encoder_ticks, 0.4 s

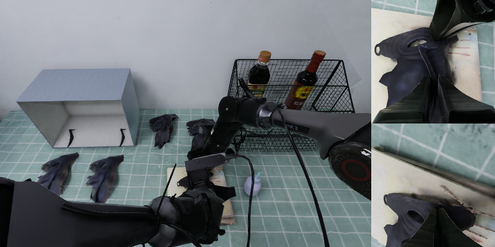R joints 28 123 -89 21 61 -1, 327 -23 45, -18 29 -94, 32 -89 -33, 0. L joints -67 108 -58 52 34 -117, 255 -16 62, 54 -10 -84, 10 -98 19, 7. Camera 26 38 561, 69 -2 -72, -2 -100 1
2366,3450,1036,2288,2739,2033,0,1291,3273,1385,2641,2438,721,7

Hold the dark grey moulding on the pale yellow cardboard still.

2366,3450,1037,2288,2738,2033,0,1290,3273,1385,2641,2438,721,22
